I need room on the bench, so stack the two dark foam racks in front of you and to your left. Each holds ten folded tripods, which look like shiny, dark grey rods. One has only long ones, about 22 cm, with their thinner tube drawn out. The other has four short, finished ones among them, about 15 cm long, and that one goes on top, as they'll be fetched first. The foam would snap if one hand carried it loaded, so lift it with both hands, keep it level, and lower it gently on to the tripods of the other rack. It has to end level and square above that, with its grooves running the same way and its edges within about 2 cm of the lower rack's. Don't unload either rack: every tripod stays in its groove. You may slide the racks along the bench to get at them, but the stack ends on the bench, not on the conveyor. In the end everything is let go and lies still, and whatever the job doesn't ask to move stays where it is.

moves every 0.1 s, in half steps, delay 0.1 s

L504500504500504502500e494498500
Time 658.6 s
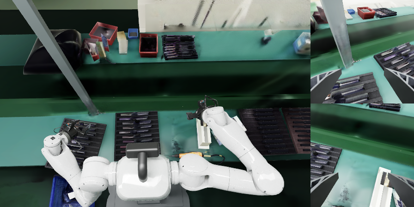C562 R566760371482583553595501530089e615701269 L391790365532559575593498462090e418778259

L513502515497512512500e478492503
L528506526495524524500e456482505
L542512533492538534500e435472508
L552524531489548541500e419458511
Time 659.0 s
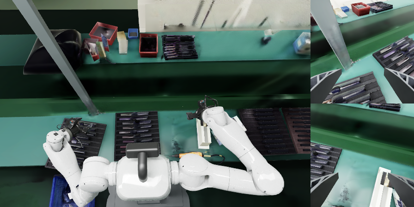C562 R566760371482583553595501530089e615701269 L395791368534564569587506451090e412775260

L557540522487554547500e409446514
L556556504483560553500e405434518
L545576479477564555500e405422520
L529588456475564553500e410412524
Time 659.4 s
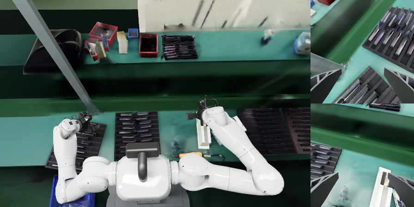C562 R566760371482583553595501530089e615701269 L408803371531584545550526417090e393762264

L506594434471562550500e420406525
L483596415469558548500e430404526
L462586405469552542500e442404524
L448572401470544536500e454412523
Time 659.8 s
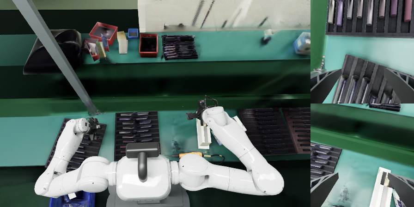C562 R566760371482583553595501530089e615701269 L407819358517596520509519402090e380747268

L444556406472534530500e467424520
L451536425479524523500e479442515
L465518456487514513500e487464509
L483508481494506506500e496486504
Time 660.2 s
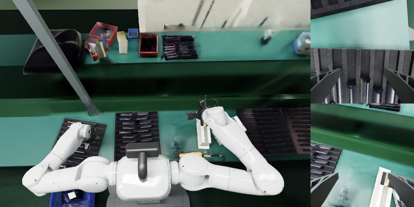C562 R566760371482583553595501530089e615701269 L398829342501600502486502401090e374734271

L494502494
hold
hold
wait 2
L504508496500500500460
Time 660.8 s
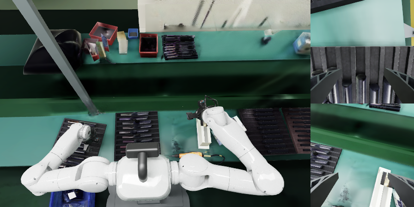C562 R566760371482583553595501530089e615701269 L397829340500600500484500401090e374732271

L509516491500498500460
L513520487500498498460
L511516489500500498471
L509516491500500500483
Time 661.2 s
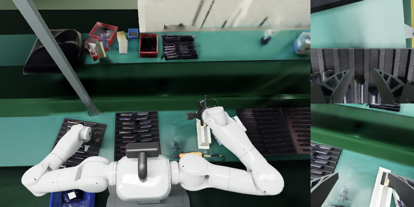C562 R566760371482583553595501530089e615701269 L398832339500600500485500401040e374733271

L508518493500498500494
L508518493
L506516494
L504510496
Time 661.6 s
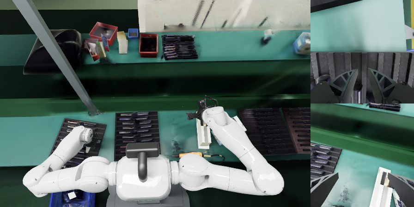C562 R566760371482583553595501530089e615701269 L399835337500600500485500401029e374735270

L504510496
L502512498
L502514498
L502512500
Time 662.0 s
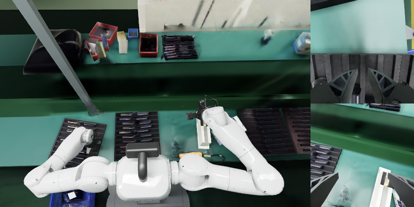C562 R566760371482583553595501530089e615701269 L400837337500600500485500401029e375736270

L502510500
L502510500
L502506500
L502508500
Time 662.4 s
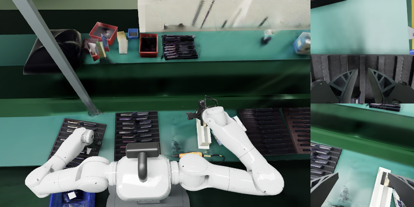C562 R566760371482583553595501530089e615701269 L400838336500600500486500401029e375737270

L502510502
L502512502
L502510502
L502510500
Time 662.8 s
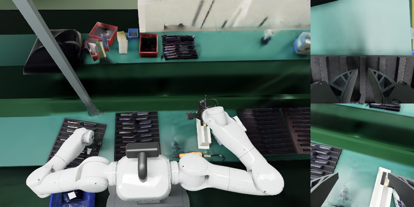C562 R566760371482583553595501530089e615701269 L400840337500600500486500401029e376739270

L502510500
L502510502
L502506502
hold
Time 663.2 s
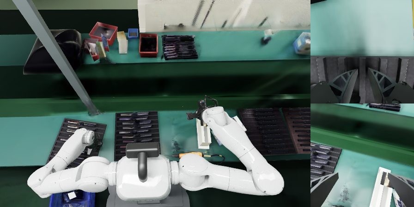C562 R566760371482583553595501530089e615701269 L400842336500600500486500401029e376740270

hold
hold
L502500500500500500471
L502500500500500500471
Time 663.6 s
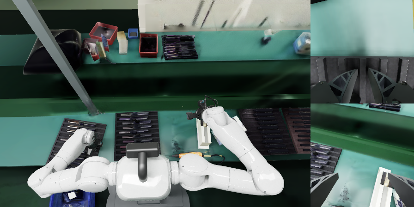C562 R566760371482583553595501530089e615701269 L400842337500600500486500401015e377740270

L500500500500500500485
L500500502500500500494
L502500502500500500494
L502500502500500500494
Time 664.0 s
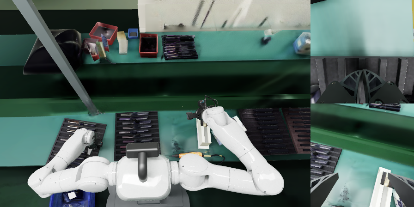C562 R566760371482583553595501530089e615701269 L400842336500600499486499401006e377740270

L506494502
L510488503
L520488501
L528492500500498498494
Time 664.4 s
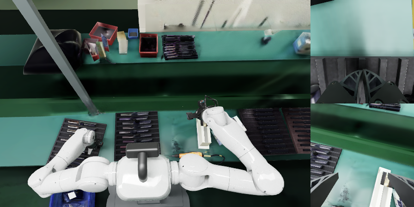C562 R566760371482583553595501530089e615701269 L401841336499600500486499401006e377741270

L530496498
L534498498
L534498498
L536496498
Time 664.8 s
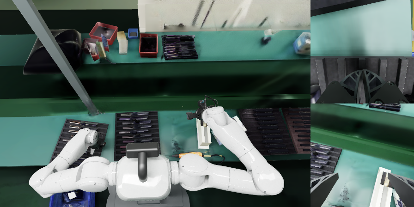C562 R566760371482583553595501530089e615701269 L405841336499600500487500401007e377742270

L536496498
L536496498
L532496500
L526496500
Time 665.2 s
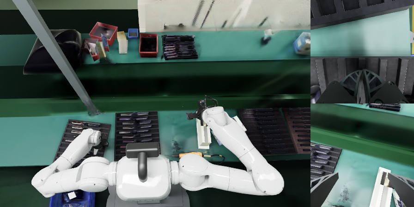C562 R566760371482583553595501530089e615701269 L410841336499600500487500401006e379745270

L520502499500500498494
L518508499
L514506499500500498522e499500508
L510500501500500498522e498496508
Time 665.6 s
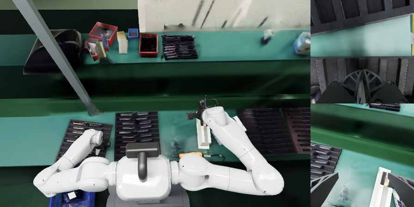C562 R566760371482583553595501530089e615701269 L413842336500600500487500401009e379746271

L502498500500500500517
hold
hold
hold
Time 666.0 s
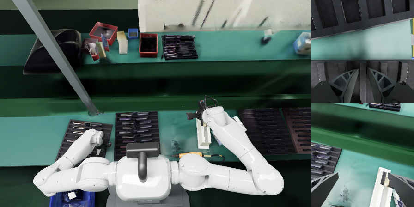C562 R566760371482583553595501530089e615701269 L414842336500600500487500401028e379746271

hold
L500488500
L500476500
L500470500
L498472498
L498472498
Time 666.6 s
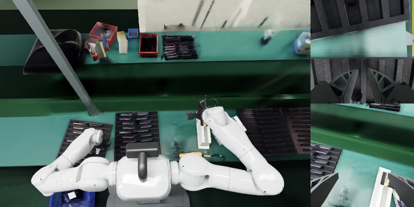C562 R566760371482583553595501530089e615701269 L415836336500600500487500401028e378743272

L498472498
L500470498e485468509
L500470496e485466509
L496470502
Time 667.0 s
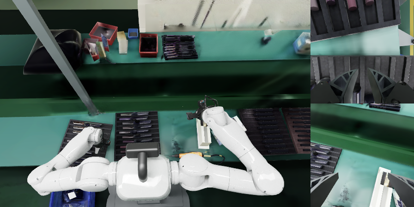C562 R566760371482583553595501530089e615701269 L415831336501600500488500401028e376739272

L498484502
L498496498
hold
hold
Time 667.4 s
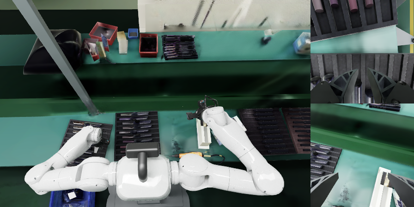C562 R566760371482583553595501530089e615701269 L414828336500600500487500401028e375736273

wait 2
L494502506e500502500
L475504520502500502500e502506502
L445504541504502504500e504510502
L418504557506502504500e504512502
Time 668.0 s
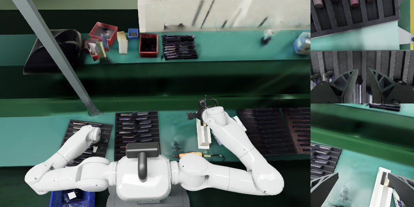C562 R566760371482583553595501530089e615701269 L411829338499600500486500401028e375736273

L396504566508498506500e506516504
L376502564506498506500e508518506
L364498556504498504500e507520508
L355496543502496504500e509520509
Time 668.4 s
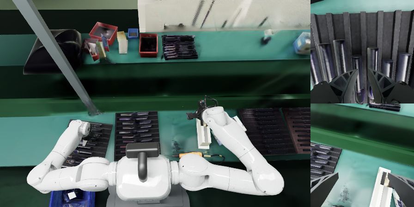C562 R566760371482583553595501530089e615701269 L389830350496600504485503401028e376739274

L356498523e509522509
L364500503500494500500e510522507
L377502486498494496500e510520507
L396506471496494494500e509518509
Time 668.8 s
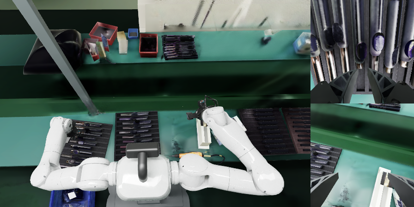C562 R566760371482583553595501530089e615701269 L361830353494600503485502401028e378743275

L414510467496494494500e507516508
L436512466496496494500e507514508
L458510471496498494500e506510506
L477506483e504508504
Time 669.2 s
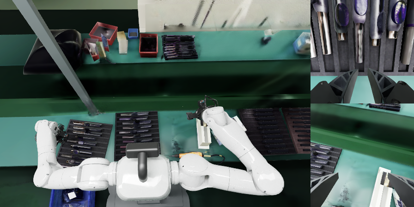C562 R566760371482583553595501530089e615701269 L344831346498600500487500401028e379746277

L492502496e502504502
L500502500
hold
hold
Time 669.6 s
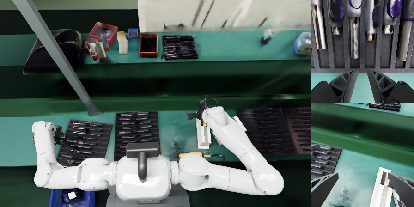C562 R566760371482583553595501530089e615701269 L342832344499600500488500401028e379746277

hold
R498502502e500502502
R494508508500498502500e503508512
R485518517500496504500e506518524
R476530525499496508500e508528537
R466540532497494510500e507536549
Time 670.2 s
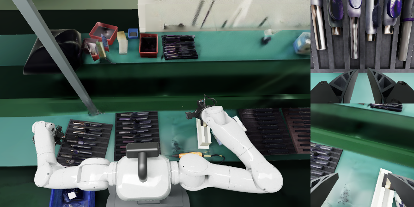C562 R565762374480583553595503532089e616703272 L342832344500600500488500401028e379746277

R456550535497490510500e506544561
R443560539497488510500e502554568
R430572538495488512500e497560578
R416582537493486512500e489566585
